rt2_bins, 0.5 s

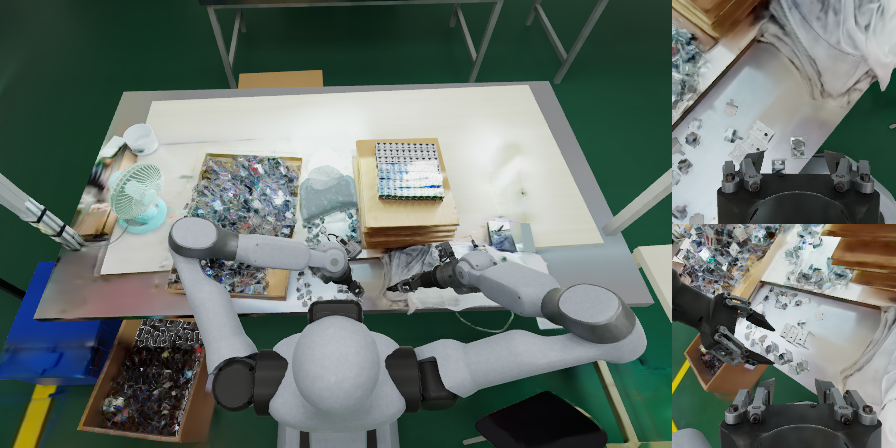R 312 -188 177, 16 63 -76, 50 -71 -50, 46. L 336 -66 105, 6 -27 -96, -75 -65 13, 68. Camera -135 -1 1319, 52 -1 -86, -3 -100 -1

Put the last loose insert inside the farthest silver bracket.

1 128 128 128 128 128 128 124 128 128 128 128 128 128 57
